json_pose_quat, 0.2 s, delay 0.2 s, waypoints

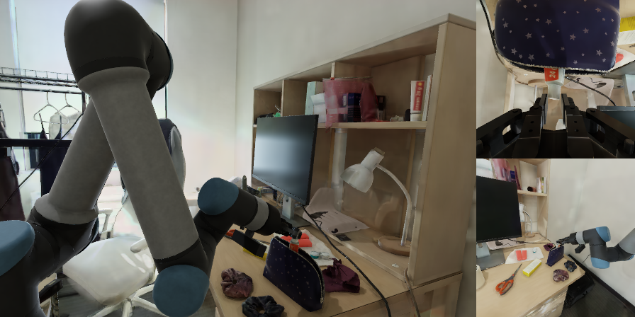R 602 -68 176, 86 8 -50, -9 100 0, 18. Camera 155 -498 451, 52 84 -13, 85 -52 2
{"arm": {"position": [0.602, -0.068, 0.176], "rotation": [0.501, -0.038, 0.864, 0.023], "gripper": 0.018}}

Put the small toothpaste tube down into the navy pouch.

{"arm": {"position": [0.602, -0.067, 0.155], "rotation": [0.501, -0.037, 0.865, 0.022], "gripper": 0.000}}
